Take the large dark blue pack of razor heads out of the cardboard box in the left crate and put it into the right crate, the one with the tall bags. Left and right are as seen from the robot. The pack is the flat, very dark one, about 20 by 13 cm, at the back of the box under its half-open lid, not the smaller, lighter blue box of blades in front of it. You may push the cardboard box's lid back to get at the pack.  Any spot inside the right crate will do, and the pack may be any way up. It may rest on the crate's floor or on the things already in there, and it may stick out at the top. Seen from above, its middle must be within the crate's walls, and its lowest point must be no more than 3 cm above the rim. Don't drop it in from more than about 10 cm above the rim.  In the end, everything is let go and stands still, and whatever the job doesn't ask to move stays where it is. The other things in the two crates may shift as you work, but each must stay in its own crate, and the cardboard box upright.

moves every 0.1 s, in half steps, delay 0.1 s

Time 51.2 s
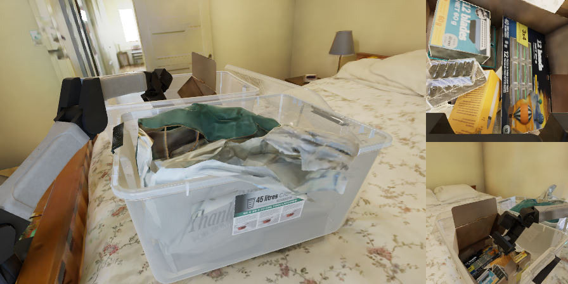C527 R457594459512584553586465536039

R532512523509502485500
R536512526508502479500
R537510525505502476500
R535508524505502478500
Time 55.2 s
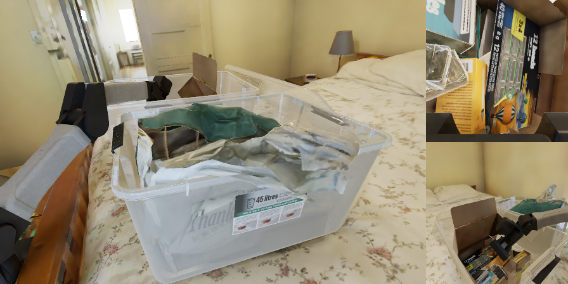C527 R466598463531579552574445539033

R489488509
R494488507507500510500
R498490505511500519500
R499490503514502527505
R504490498513504529505
R498484495510506528508
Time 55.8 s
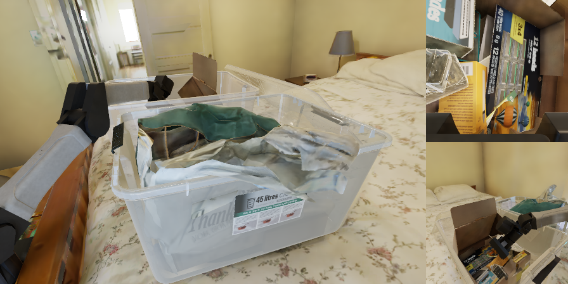C527 R465598463526579555578449537035

R484482489505506526506
R478484486501506522505
R474484481495504518500
R466484478492502517500
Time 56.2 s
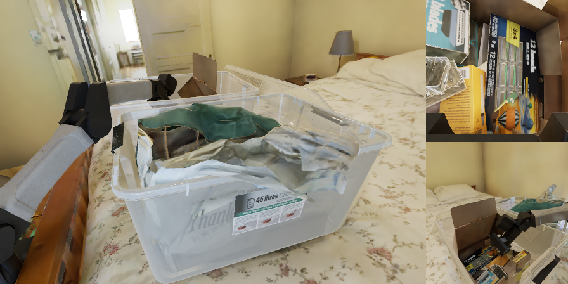C527 R464598463519579558584456532040

R461482476491500515500
R461482476491500510500
R454482475493500510500
R464478479492500508500
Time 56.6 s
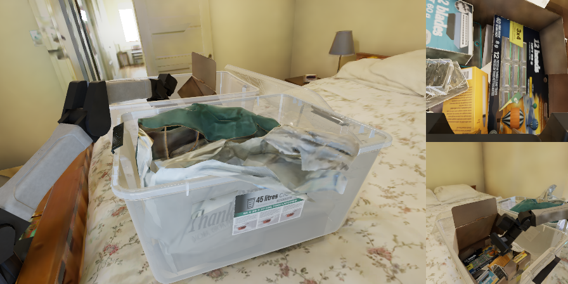C527 R462598462516580558586460532040

R476474485492498506500
R488474492495498504500
R496476495
R505478496500498500500
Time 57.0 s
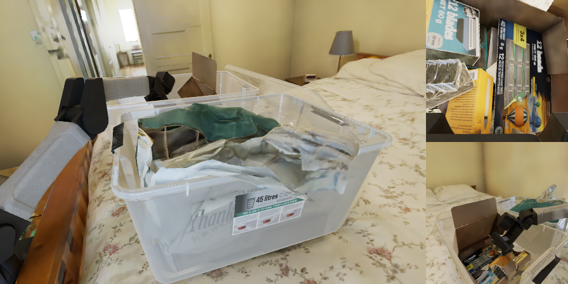C527 R460596462514581557587462532040

R508478499
R507480497
R507480497
R507480497
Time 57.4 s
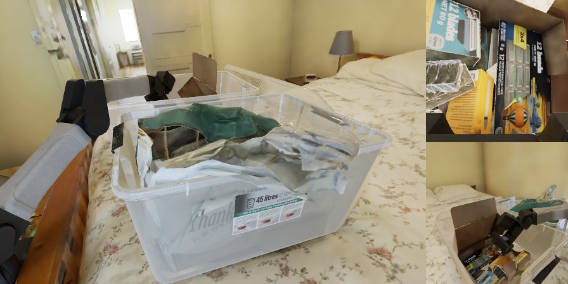C527 R460596462514581557587463533040

R509480496
R509480496
R509482496
R512484497
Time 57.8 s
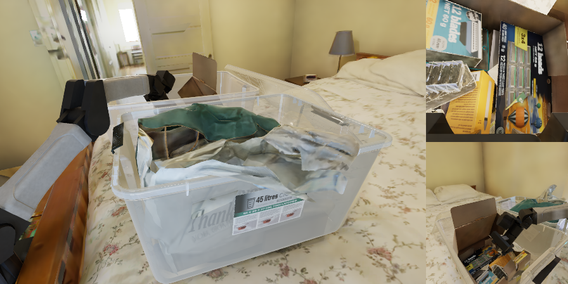C527 R459595462512581557587464534040

R514488496
R514488496
R513494494
R516496493499504494500
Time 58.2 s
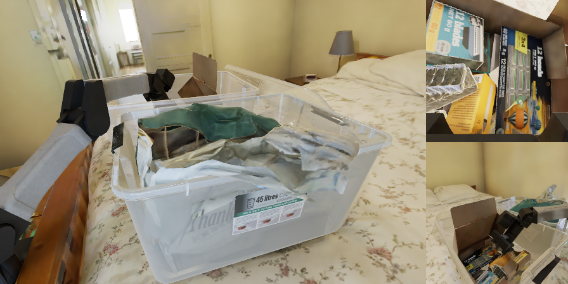C527 R458594462510581558587464534041

R515496493499504494500
R515496493499504494500
R515492493498504496500
R512490492
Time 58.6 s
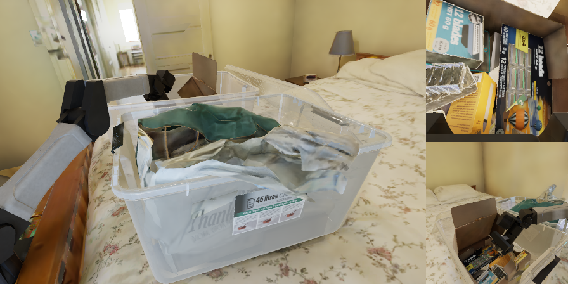C527 R459595462511581557587464535041

R506488495
R504492498
R502494499
R503492501
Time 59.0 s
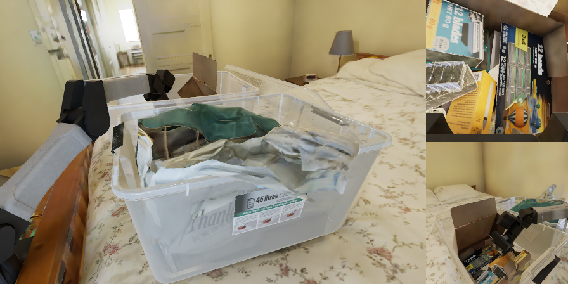C527 R459595462512582556587464535041

R502494504
R502494504
hold
R500508500
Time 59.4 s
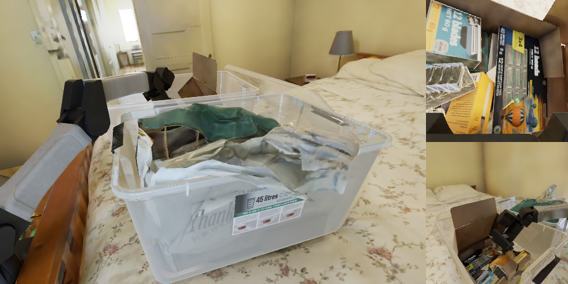C527 R459593462512581557586463534041

R500508500
R500510500
R500508500
R499512498
R499512498
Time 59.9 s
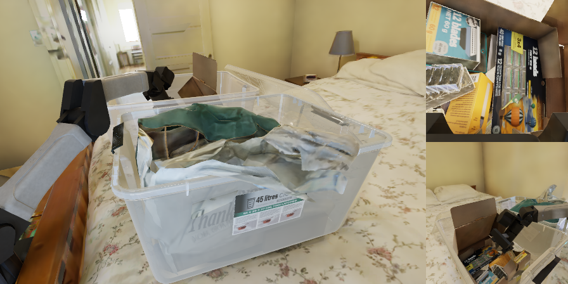C527 R459592462512581558586463534041

R499512498
R489508494
R481504491496500502500
R473494488495502502500
R467468490
R468456492
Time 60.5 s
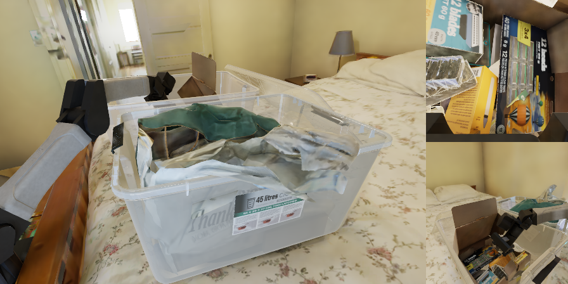C527 R459597460513583554587463534041

R472444495
R491438504506500499500
R508432508511500495500
R524446514514502492500
